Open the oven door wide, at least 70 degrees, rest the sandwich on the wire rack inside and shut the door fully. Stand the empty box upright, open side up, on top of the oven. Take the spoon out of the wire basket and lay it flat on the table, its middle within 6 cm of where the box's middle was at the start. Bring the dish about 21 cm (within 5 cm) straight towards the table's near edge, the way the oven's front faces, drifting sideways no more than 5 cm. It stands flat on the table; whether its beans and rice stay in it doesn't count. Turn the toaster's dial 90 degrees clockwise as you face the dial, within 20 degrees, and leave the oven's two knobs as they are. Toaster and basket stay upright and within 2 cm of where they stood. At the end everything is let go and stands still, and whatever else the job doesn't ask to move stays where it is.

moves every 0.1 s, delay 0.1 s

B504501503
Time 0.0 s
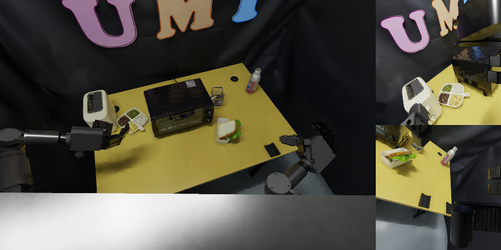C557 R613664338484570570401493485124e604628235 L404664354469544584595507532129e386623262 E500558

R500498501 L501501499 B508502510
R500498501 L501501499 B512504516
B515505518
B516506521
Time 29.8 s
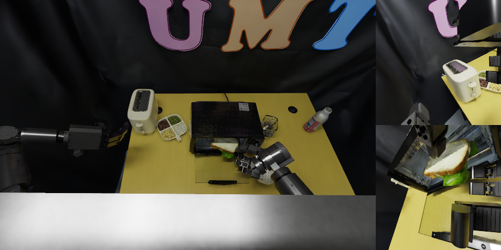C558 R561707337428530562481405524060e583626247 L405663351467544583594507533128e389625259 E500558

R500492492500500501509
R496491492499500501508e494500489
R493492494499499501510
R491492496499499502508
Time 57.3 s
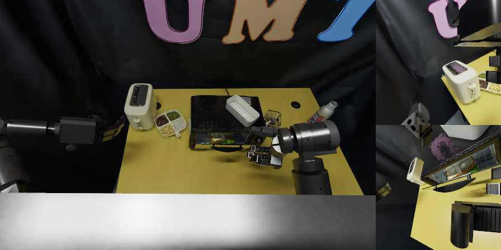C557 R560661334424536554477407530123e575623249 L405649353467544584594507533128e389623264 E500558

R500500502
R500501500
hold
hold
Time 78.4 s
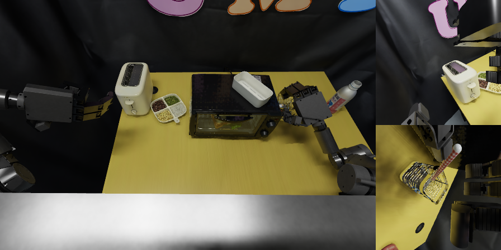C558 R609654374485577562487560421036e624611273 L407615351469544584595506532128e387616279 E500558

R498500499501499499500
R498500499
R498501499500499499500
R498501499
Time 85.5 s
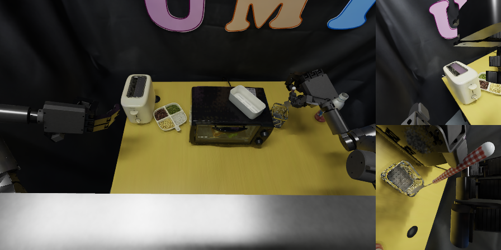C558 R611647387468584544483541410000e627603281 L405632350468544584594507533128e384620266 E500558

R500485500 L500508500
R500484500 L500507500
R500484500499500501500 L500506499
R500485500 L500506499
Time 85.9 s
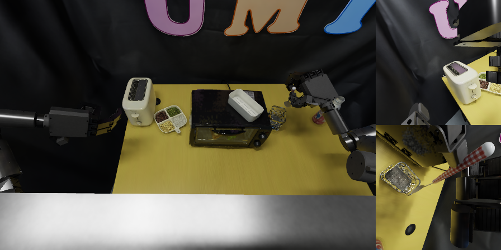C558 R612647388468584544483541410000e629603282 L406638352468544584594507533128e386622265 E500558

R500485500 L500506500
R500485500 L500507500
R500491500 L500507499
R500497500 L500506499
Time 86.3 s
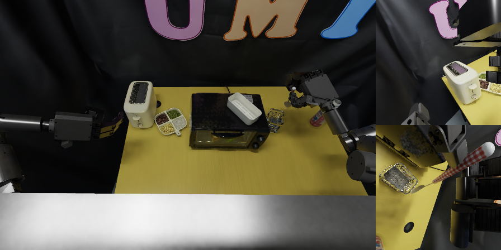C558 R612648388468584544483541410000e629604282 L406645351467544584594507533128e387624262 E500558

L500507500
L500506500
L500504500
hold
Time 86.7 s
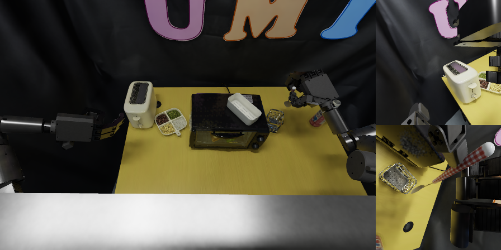C558 R612648388468584544483541410000e629604283 L406647351467544584594507533128e387624261 E500558

hold
hold
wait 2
R500500494500498499500
R501501488499495497500
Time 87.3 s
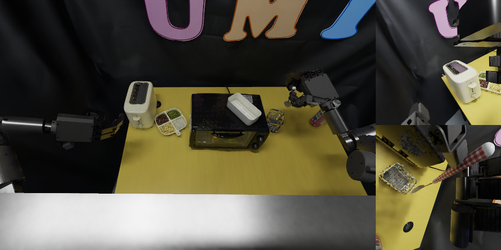C558 R612648388468584544484541410000e629604282 L406647351467544584594507533128e387624261 E500558

R501501486498495496500
R501500486499495496500
R500500486499495497500
R500501486499496497500
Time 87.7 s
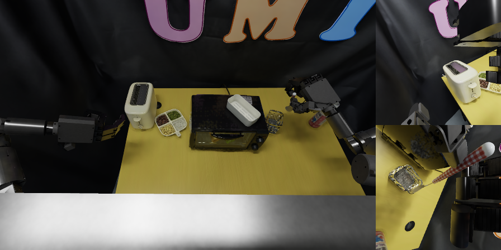C558 R614650383469586540492539408000e633601281 L407647352468544584594507533128e388622262 E500558

R501499491499497497500
R501500492499497497500
R500501488499496497500 L500502500
R500500486499495497500
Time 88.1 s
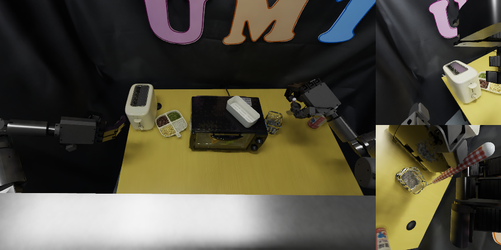C557 R612653380470588537499538408000e633602282 L405650354467544584594507533128e386622262 E500558

R501501486498495496500 L500503500
R501500486498495496500
R501500486499495496500e508520469
R500500491500497498500e506524469 Le500505500
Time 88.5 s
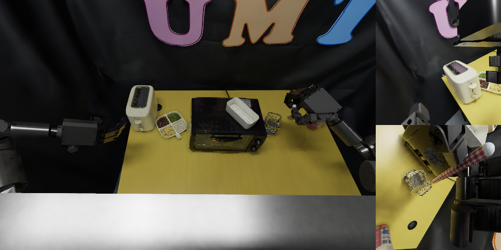C558 R617658370473590533507536407000e639605275 L409655352468544584594507532128e390625261 E500558

R501505489499497497500 L500505500
R501504488498496497500 L500503500
R501503487499495496500
R500503486499495496500
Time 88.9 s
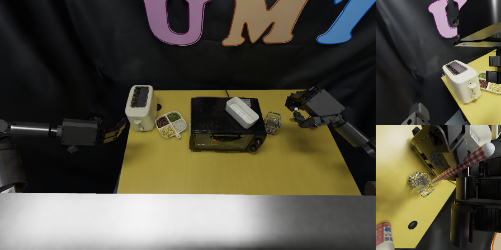C558 R617658365475592530514535407000e642610266 L410655352469544584595507532128e390625261 E500558

R501503486499495497500
R501504486499495497500
R500502491499497498500
R499504491499497498500
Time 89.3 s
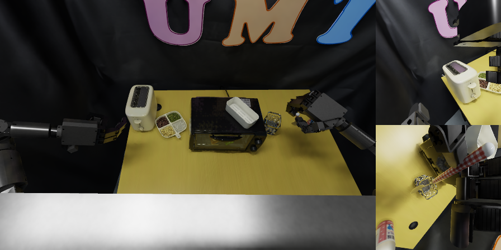C558 R617659359477593527522532408000e645609263 L410655352469544584595507532128e390625261 E500558

R499505489499496496500
R500505487499495496500
R500506487499495497500
R499506487499495497500
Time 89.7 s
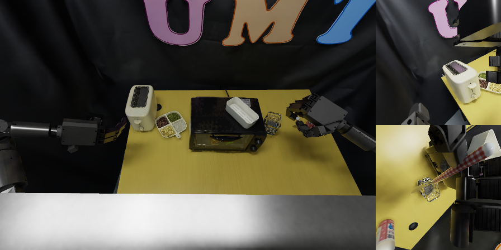C558 R617661355480595525529530409000e647609260 L410655352469544584595507532128e390625261 E500558

R499506487499495497500
R499504491499497497500
R499505492499497497500
R498508489499496497500
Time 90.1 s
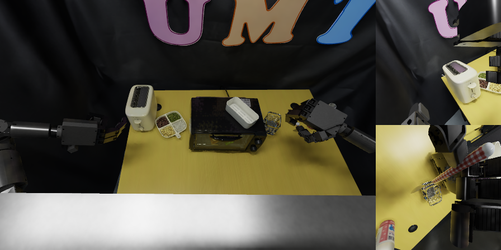C558 R616663350483596522536527411000e648609259 L410655352469544584595507532128e390625261 E500558

R497509489499496497500
R498509489499496497500
R498508489499495497500
R498509488499495497500
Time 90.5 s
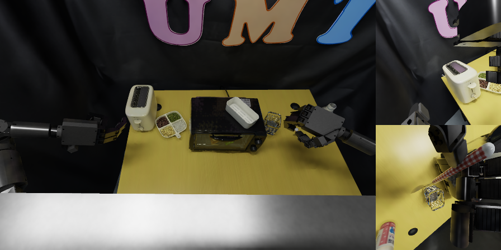C558 R615666345485597519543523413000e649608258 L410655352469544584595507532128e390625261 E500558

R498506492499497498500
R498507494499498499500
R497510492500497498500
R496511491499496497500
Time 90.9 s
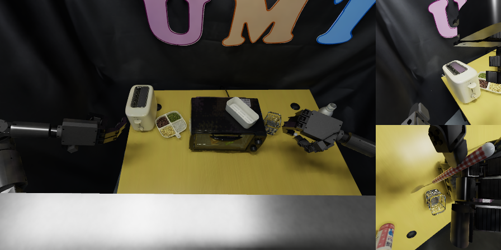C558 R615669341488598517548521415000e650608258 L410655352469544584595507532128e390625261 E500558

R496511491499497498500
R496510491499497498500
R497509493499497498500
R497510493500497498500
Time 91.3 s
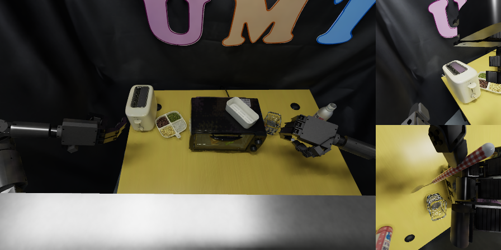C558 R613673338491598515553518417000e649608258 L410655352469544584595507532128e390625261 E500558

R496511492499497498500
R496511492499497498500
R496511493499496497500
R496511492499496498500
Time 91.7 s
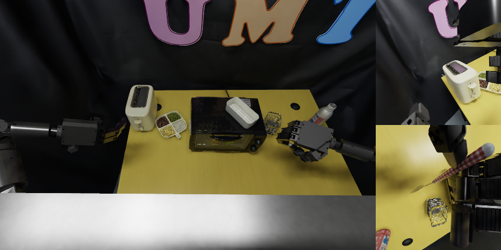C558 R612678334493599514557515419000e648609259 L410655352469544584595507532128e390625261 E500558

R497509494500498498500
R496510494499498498500
R496511492499497498500
R496511492499497498500
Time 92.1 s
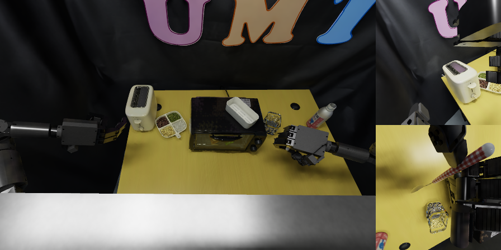C558 R610682332496599512561512422000e647609260 L410655352469544584595507532128e390625261 E500558

R496512492499497498500
R496511492499496498500
R497509494499497498500
R497509494500498498500
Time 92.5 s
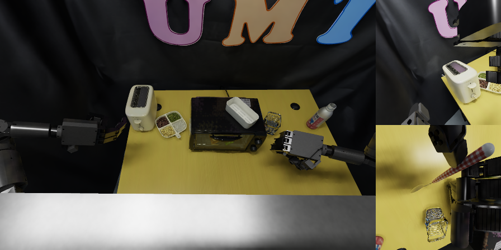C558 R608687328498599511565509425000e646609262 L410655352469544584595507532128e390625261 E500558

R496511493500497498500
R496512492499497498500
R496511493499497498500
R496511492499497498500
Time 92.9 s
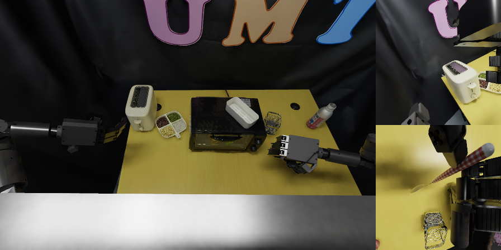C558 R607691325501600510568506427000e645610264 L410655352469544584595507532128e390625261 E500558

R496509494499497498500
R496510494499497498500
R496511493500497498500
R496511493500497498500
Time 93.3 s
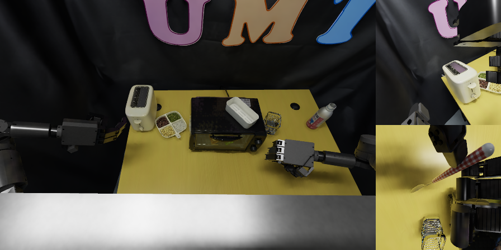C558 R605695322504600509572503430000e642610267 L410655352469544584595507532128e390625261 E500558

R496512493499497499500
R496512493499497499500
R496506496e497503501
R498507499e501510495
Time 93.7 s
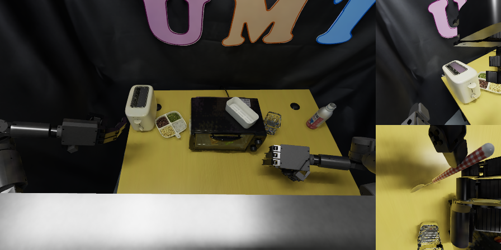C558 R603700319506599508574501433000e639609272 L410655352469544584595507532128e390626261 E500558

R498512498e503513496
R498512498
R498511498
R496512499499499500500 L500497500
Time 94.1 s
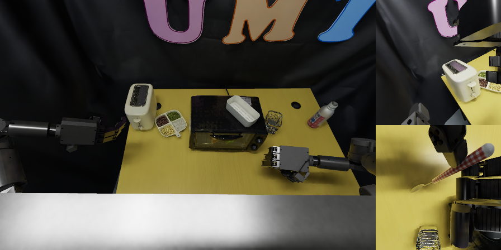C557 R599698323506599508576501435000e635607276 L405651353467544583594507533128e386623262 E500558

R494514498 L500498500
R492513498499500501500 L500498500
R492512498 L500496500
R492513498 L500498500
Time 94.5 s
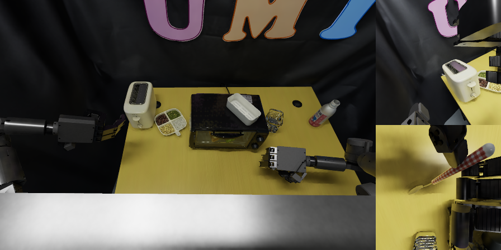C558 R597701320505600507576501435000e634609274 L406649351467544583594507533128e387625261 E500558

R492512498499500501500 L500497499
R493513498 L500497500
R493513498499500501500 L500497500
R493513499 L500497500
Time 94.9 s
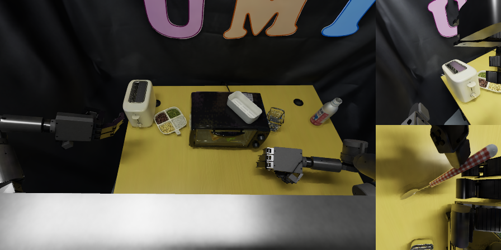C557 R593701319504600506576501435000e631609274 L405645352468544584594507533128e386623264 E500558

R494513500499500501500 L500497500
R494513499 L500496500
R496514500499500501500 L500497500
R497514501 L500496499
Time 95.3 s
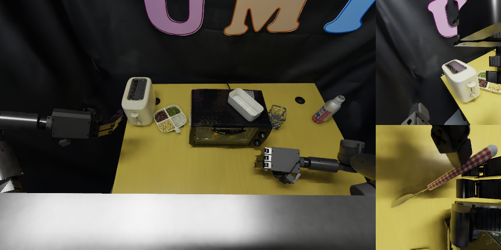C559 R592703316503600505576501434000e632611272 L407641350468544584594506533128e387624263 E500558

R497514502499500501500 L500496500
R498514502 L500496500
R499514502499500501500 L500495499
R498514502 L500494499
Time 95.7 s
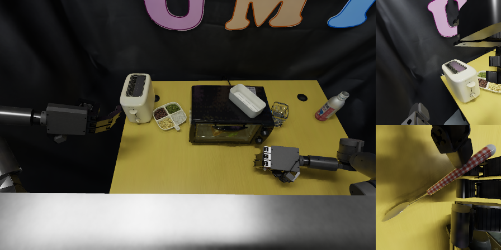C557 R588703320501600504576501435000e629611275 L404636352468545584594506533128e384623267 E500558

R499509501499500500538 L500495500
R500503500499500500538 L500494500
R500501500500500500519 L500493499
L500494499
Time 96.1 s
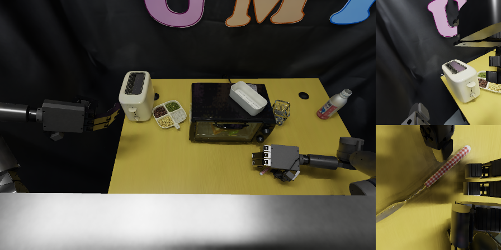C558 R590700317501600502575501434034e631609272 L408630351469544584595506532128e386621269 E500558

L500496500
hold
hold
R500496500500500500505
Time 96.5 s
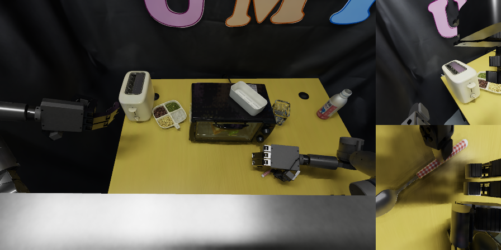C558 R590700317501600502575501434035e631609272 L408629351469544584595506532128e386620269 E500558

R500491500500500500505
R500487500500500500507
R500487500500500500506
R500487500500500500508
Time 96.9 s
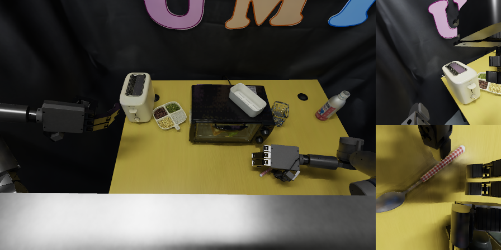C557 R587700320501600502576501434042e629611275 L404632352468544584594506533128e384622269 E500558

R500487500500500500506e521509465 L500503500
R500487500500500500507e526514458 L500504500e500503499
R500487497501499500506e520507471 L500506500
R500489498500499500508 L500504500
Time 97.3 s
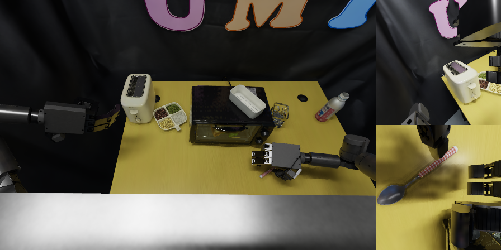C558 R588695318501600502576501435051e636612264 L405632350468544584594506533128e385621266 E500558

R501490499500500500506 L500503500
R501494500
R500500500
hold
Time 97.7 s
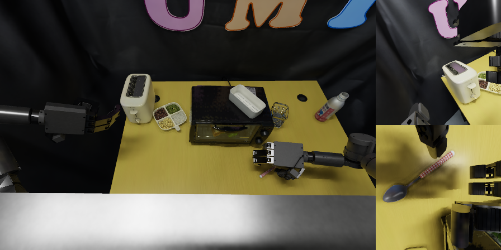C558 R588692318501600502576501435056e639612260 L405632350468544584594506533128e385621266 E500558

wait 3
L503501503501500499500e502501500
L513503509504500495500e507503498
L524505517507500490500e514505495
L532509523509499487500e520506494
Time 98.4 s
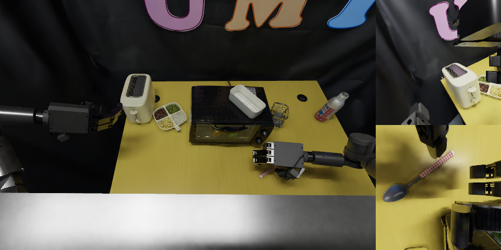C558 R588692318501600502576501435057e639612260 L408633353470542586594500533128e387622265 E500558

L536513526510496485500e524507491
L537518526510494485500e527507490
L536524523509492487500e528505490
L534528518506491490500e528504489
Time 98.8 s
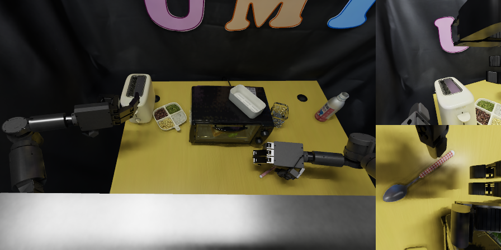C558 R588692318501600502576501435057e639612260 L424639365472533590590475537128e397624262 E500558

L532530512504491493500e526503490
L528529508502492495500e522502491
L521524503500494497500e516501494
L513515501500496499500e510501496
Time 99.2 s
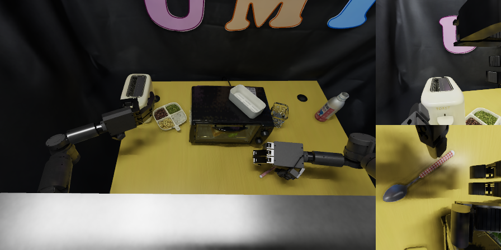C558 R588692318501600502576501435057e639612260 L436652370464531588582464545128e407625258 E500558

L505506500e504501498
hold
hold
hold
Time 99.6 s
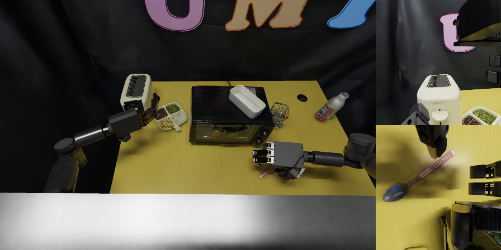C558 R588692318501600502576501435057e639612260 L439654370462531587580464547128e409625257 E500558

hold
L500503503e500500502
L499509509501498502500e500498507
L499517515503495504500e502497510
L500524518503494505500e502495515
L501530518501494507500e502493518
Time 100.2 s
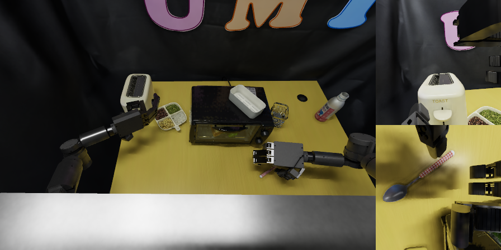C558 R588692318501600502576501435057e639612260 L438660374457526586580466550128e410623260 E500558

L502532515501495509500e502492519
L505533510500496510500e502492518
L506530506499498510500e502492516
L505523502499499509500e502494513
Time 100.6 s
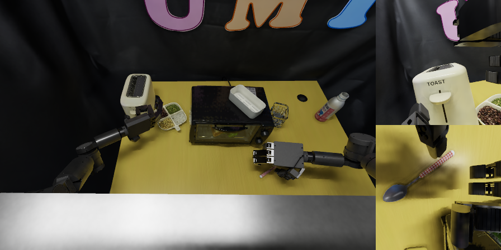C558 R588692318501600502576501435057e639612260 L440673379448518583580477555128e411620267 E500558

L503514501500499505500e501496507
L501506500e500498504
hold
hold
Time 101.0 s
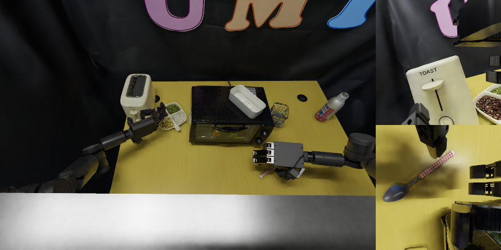C558 R588692318501600502576501435057e639612260 L441679380446515583581482556128e411618271 E500558

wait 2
L500504500
L500507500
L500507501
L500506501
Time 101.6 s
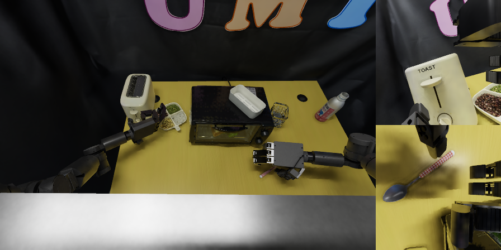C558 R588692318501600502576501435057e639612260 L442681379447515583581483555128e411617273 E500558

L500505501
L499505501
L499505501
L500504501
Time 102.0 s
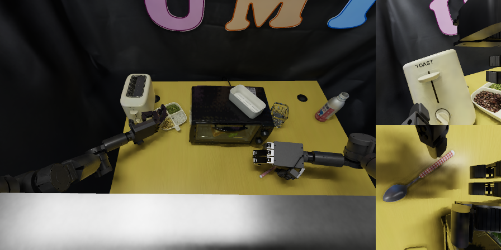C558 R588692318501600502576501435057e639612260 L442683380446515583581482556128e410614279 E500558

L500504500e497496508
L500504500
L500503500
L500503500
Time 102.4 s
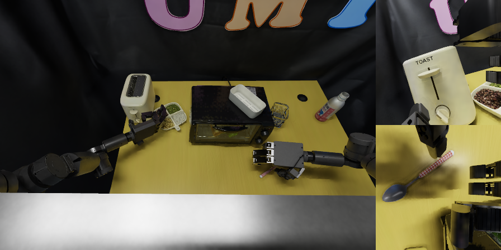C558 R588691318501600502576501435057e639612260 L441684380446515583581482556128e409611283 E500558

L500503500
L501503500
L500503501
L500504500
